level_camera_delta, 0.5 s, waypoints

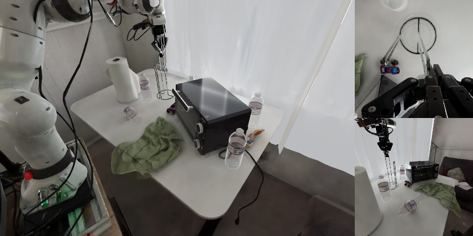R -114 333 1015, 0 100 1, 51 -1 86, 6. Camera 635, -4 62 78, 100 7 0

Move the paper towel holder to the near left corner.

R497483491498500501494
